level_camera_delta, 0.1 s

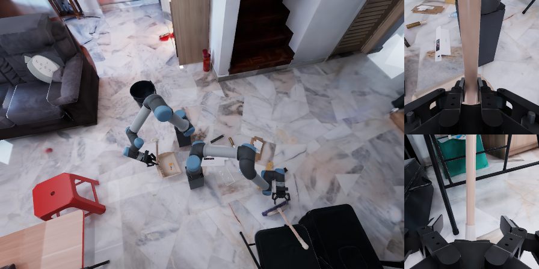R 678 1683 297, 0 42 -91, -98 19 9, 85. L -408 1578 637, 75 66 -8, -13 4 -99, 17. Camera 1918, 0 86 51, 100 0 0

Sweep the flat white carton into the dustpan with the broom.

R500500500500500500501 L501498503500499500483
